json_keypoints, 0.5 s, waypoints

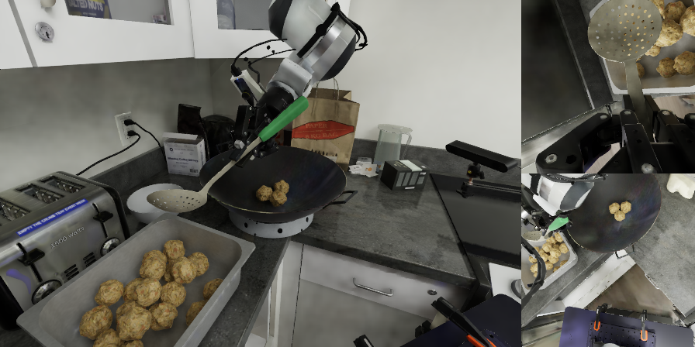R 476 198 290, -32 75 -58, 8 -58 -81, 17. Camera 47 362 492, 80 -39 -46, -44 -90 1
{"arm": {"points": [515.2, 108.1, 359.3, 474.9, 209.0, 305.1, 477.8, 187.4, 275.3]}}

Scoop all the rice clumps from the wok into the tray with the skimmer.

{"arm": {"points": [569.1, 42.2, 384.4, 536.9, 131.2, 309.9, 539.9, 117.8, 295.3]}}
